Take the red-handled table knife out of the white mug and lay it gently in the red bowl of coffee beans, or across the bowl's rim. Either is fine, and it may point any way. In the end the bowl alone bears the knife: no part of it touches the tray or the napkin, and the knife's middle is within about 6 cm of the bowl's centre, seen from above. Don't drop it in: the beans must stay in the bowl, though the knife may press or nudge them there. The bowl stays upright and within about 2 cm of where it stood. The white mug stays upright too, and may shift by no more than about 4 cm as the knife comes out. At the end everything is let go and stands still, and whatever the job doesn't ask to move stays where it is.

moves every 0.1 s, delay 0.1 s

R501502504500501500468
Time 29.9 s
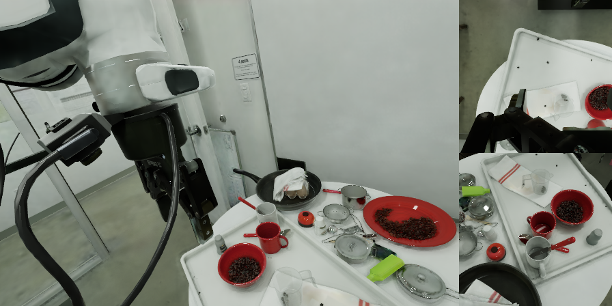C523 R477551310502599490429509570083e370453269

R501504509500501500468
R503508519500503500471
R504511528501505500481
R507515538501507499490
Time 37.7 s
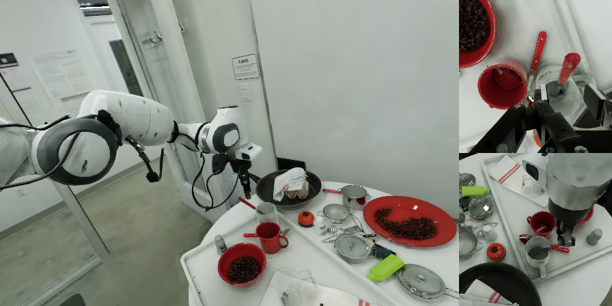C523 R491625433499600498493502600041e422522343

R501531505
R503528506
R504523507502499498500
R505518507503499498500
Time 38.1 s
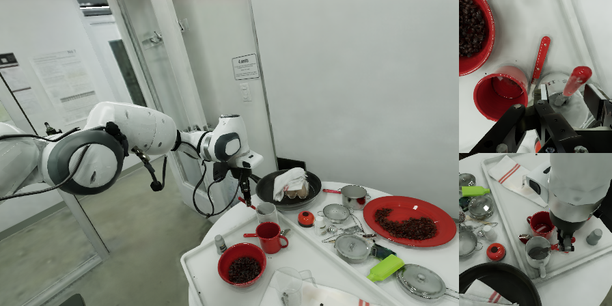C523 R490634432498600497492503600041e422528344

R505515507503499498500
R505513507503499498500
R505512507503499498500
R505513507503499498500
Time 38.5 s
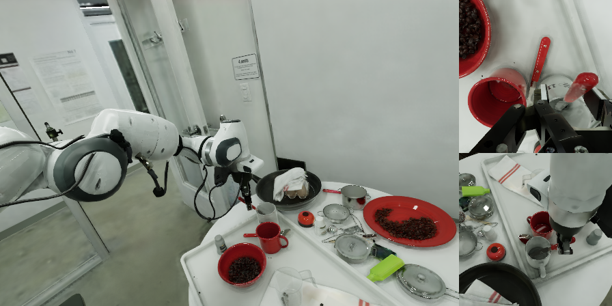C523 R490637432498600497492503600041e422530344

R505510506
R505509506
R505507506
R505505506502499499460
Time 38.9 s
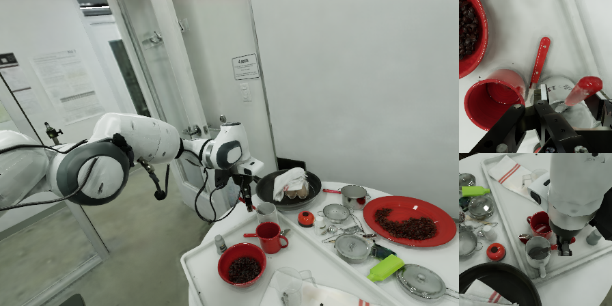C523 R490639433498600497492502600041e422532344

R505504506502499499460
R504504505502499499461
R503504503502500499471
R503503502501500499480
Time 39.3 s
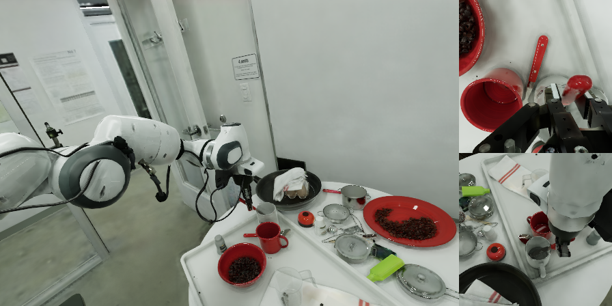C523 R490639434499600498492502600015e422534344

R503503502501500499485
R503503502501500499485
R503503502501500499485
R502503501
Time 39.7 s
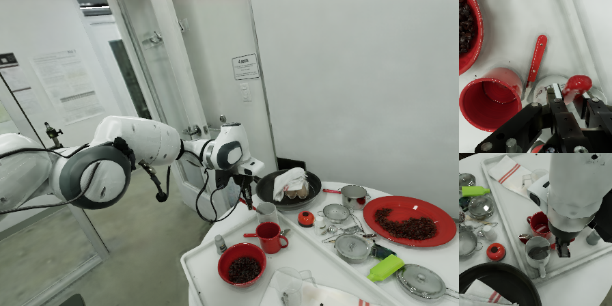C523 R490639434499600499492501600015e422534344

R502503501
R502503501
R502503500
R502503500
R501503500
R501503499
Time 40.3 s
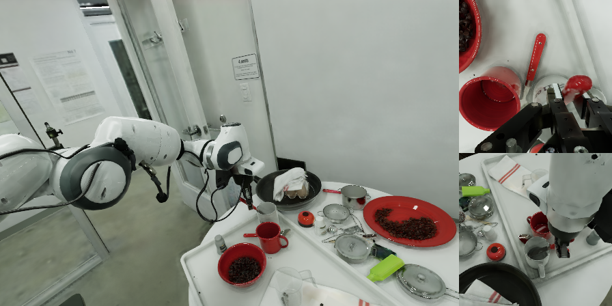C523 R491639434500600499492501600015e422534344

R501503499
R501503499
R501503499
R501503499
R500503499
R500502499
R500502499
R500502499
R500502499
R500502499
R498495499
R495487498
R489471498
R483455496
R475437494
R469424491498500502490
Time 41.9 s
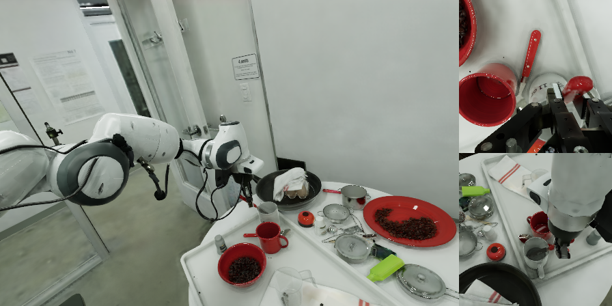C523 R491634437502600502492498600015e421528344

R471437488497500503490
R468441479497501497490
R466445471497501491490
R465458457496502485490
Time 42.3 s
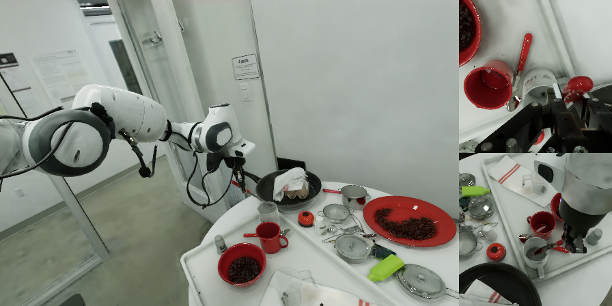C523 R487619438506600504491496600015e417513344

R462467443496502482490
R464476440496502485490
R464486433497502486490
R467491430498502485490
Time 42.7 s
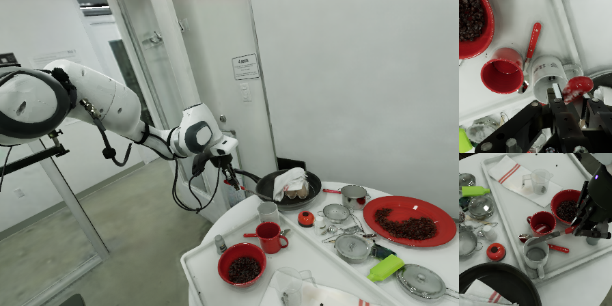C523 R482614429528596504492499600015e405496342

R470493437498502487490
R469496437498502486490
R469499439499502485490
R472498446500502487490
